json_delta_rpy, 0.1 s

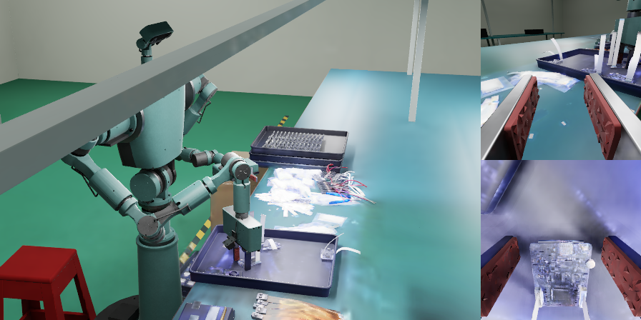R 458 -329 19, 1 0 -100, -77 64 -1, 54. L 344 73 104, 76 -65 0, -65 -76 -1, 28. Camera 942 -1678 852, -32 88 -34, 94 34 0

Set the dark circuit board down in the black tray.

{"right": {"position": {"x": -1.7, "y": -1.1, "z": 5.5}}, "left": {"grip": 0.33}}
